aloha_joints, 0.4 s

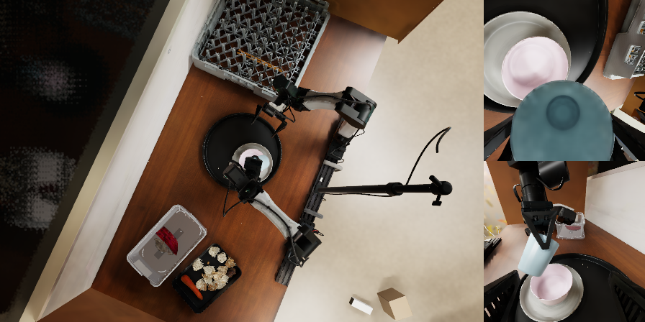R joints -6 96 41 24 -83 -28, 338 -120 199, 22 97 -7, 97 -23 -4, 94. L joints -22 99 76 -50 29 -37, 315 30 158, 4 -56 -83, 16 -81 56, 76. Camera 317 151 1511, 4 -9 -100, -92 -39 0
[-0.382, 1.722, 1.318, -0.867, 0.512, -0.647, 0.80, -0.113, 1.670, 0.721, 0.421, -1.440, -0.486, 1.00]

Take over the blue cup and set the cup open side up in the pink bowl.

[-0.542, 1.598, 1.229, -0.698, 0.147, -0.239, 0.69, -0.115, 1.679, 0.730, 0.418, -1.456, -0.501, 0.99]
